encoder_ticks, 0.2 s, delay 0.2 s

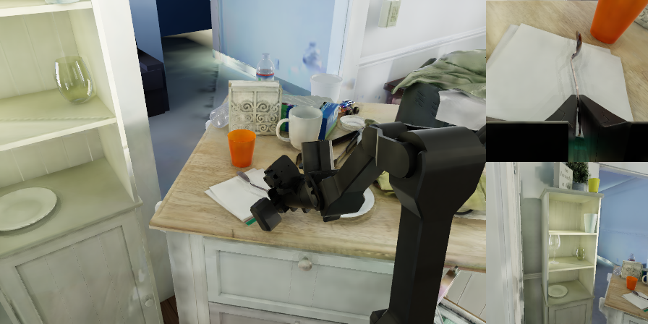R joints -31 102 42 28 -19 -29, 409 -181 33, 85 -14 -50, 0 -97 26, 1. Camera -33 314 524, 63 -58 -52, -68 -74 0
1696,3209,2523,2369,1836,1720,1

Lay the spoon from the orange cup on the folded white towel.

1697,3212,2519,2377,1837,1720,20
